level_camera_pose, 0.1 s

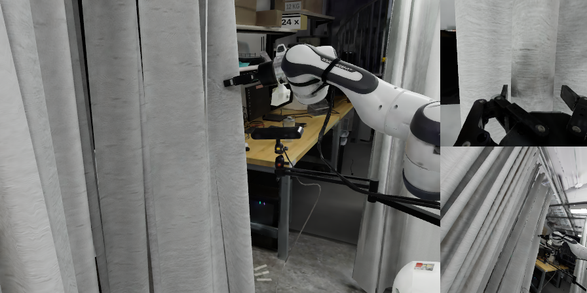R 32 119 1164, -88 25 41, -43 -2 -90, 88. Camera 734, 0 28 96, 100 0 0
R508530541412525541457498410088

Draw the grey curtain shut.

R509530541413526541457500410088
